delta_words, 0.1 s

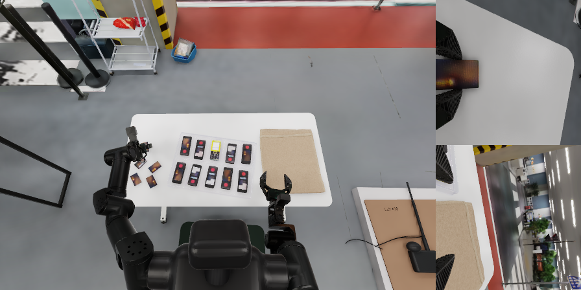R 280 1104 362, 13 12 98, 98 12 -14, 95. L -469 1233 555, -12 86 49, 97 0 25, 43. Camera 1243, -1 91 42, 100 2 0

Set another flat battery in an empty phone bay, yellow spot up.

L right 0 tipaway 0 close 7
